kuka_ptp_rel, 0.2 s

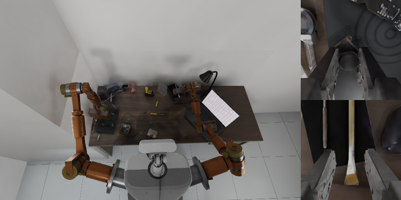R joints 160 -87 -79 -66 3 95 -3, 680 -262 125, 37 6 -93, 17 -98 1, 22. L joints -49 69 96 -112 -153 9 -11, 463 462 69, -1 12 -99, -18 -98 -12, 13. Camera -98 27 1446, 47 -1 -88, -4 -100 -1

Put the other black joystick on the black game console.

R: GRIP(22.1)
L: PTP_REL {A1 1.19, A2 0.13, A3 -0.28, A4 0.64, A5 -0.07, A6 -0.48, A7 -0.11}
L: GRIP(11.6)
